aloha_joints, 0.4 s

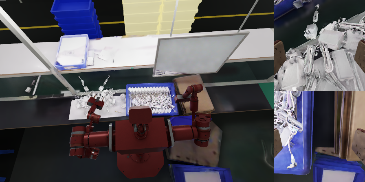R joints 131 -65 -90 -101 31 138 7, 352 -411 141, 5 2 -100, 2 -100 -2, 74. L joints 86 84 -71 -110 7 55 8, 470 373 126, 84 -12 -52, -34 -88 -33, 74. Camera -169 23 1401, 47 -2 -88, -7 -100 -1
[1.499, 1.465, -1.232, -1.913, 0.115, 0.952, 0.131, 1.00, 2.287, -1.138, -1.566, -1.771, 0.539, 2.414, 0.119, 1.00]

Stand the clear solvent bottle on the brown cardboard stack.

[1.132, 1.428, -1.200, -1.833, -0.260, 1.269, 0.412, 1.00, 2.297, -1.141, -1.569, -1.765, 0.538, 2.418, 0.119, 1.00]
